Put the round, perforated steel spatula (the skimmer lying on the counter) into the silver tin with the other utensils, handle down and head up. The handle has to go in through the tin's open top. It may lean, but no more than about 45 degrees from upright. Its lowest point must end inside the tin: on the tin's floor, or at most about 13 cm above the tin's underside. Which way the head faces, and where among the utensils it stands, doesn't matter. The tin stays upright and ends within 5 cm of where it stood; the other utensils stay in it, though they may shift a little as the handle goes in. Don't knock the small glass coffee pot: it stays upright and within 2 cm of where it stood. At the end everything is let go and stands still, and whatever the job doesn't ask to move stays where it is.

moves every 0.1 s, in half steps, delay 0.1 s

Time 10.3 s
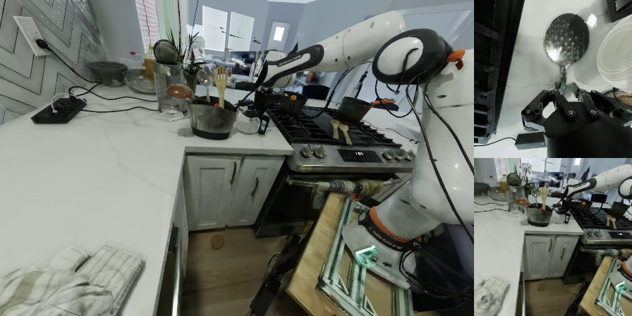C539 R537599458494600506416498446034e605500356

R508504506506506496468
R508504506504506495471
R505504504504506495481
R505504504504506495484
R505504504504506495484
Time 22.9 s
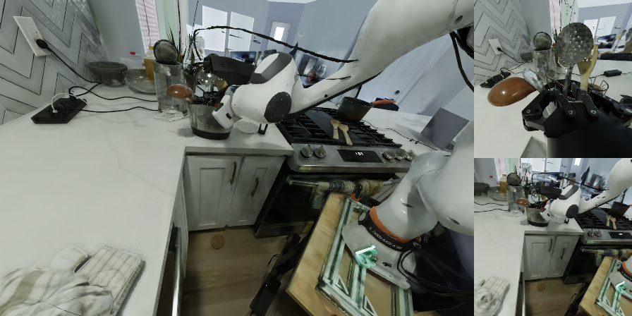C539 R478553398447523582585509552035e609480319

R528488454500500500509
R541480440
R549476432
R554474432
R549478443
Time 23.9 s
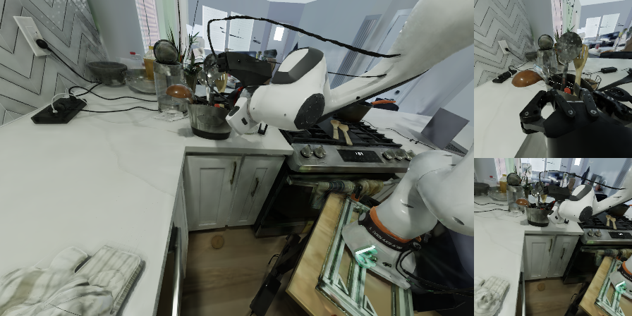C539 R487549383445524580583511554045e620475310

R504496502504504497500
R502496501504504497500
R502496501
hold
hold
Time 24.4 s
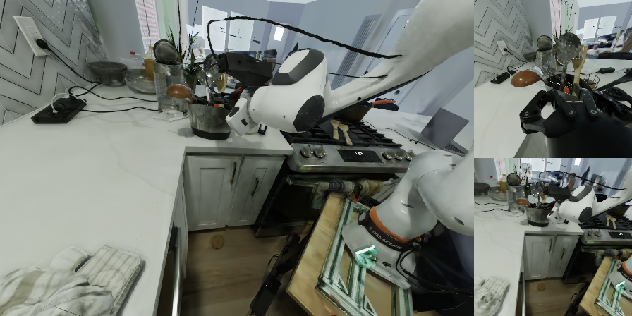C539 R487549383446523581584510553045e620475309

hold
R501500503
hold
hold
hold
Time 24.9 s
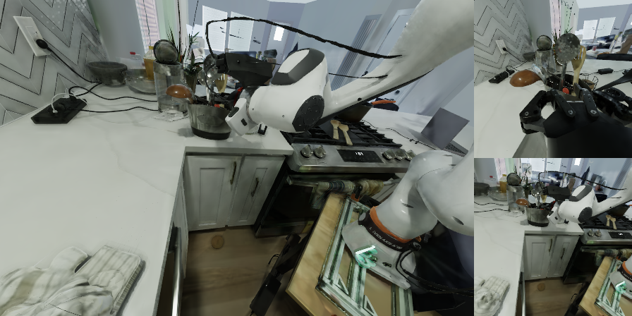C539 R487549383447523582585509552045e620475309

hold
hold
hold
hold
hold
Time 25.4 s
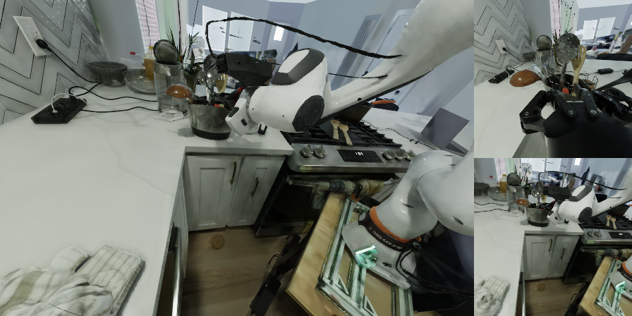C539 R487549383447523582585508552045e620475309

hold
hold
hold
hold
hold
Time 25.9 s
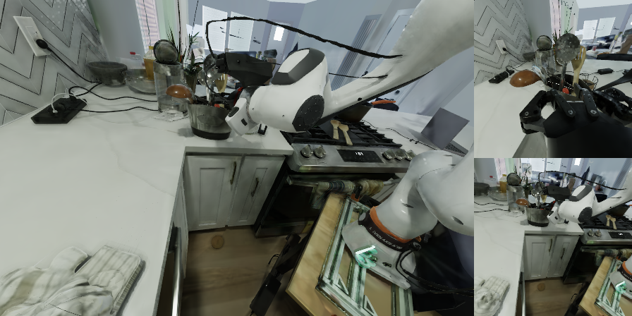C539 R487549383447523582585509552045e620475309

hold
hold
hold
hold
hold
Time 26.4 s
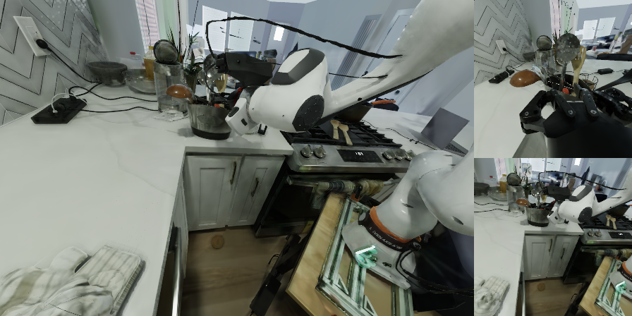C539 R487549383447523582585509552045e620475309

done
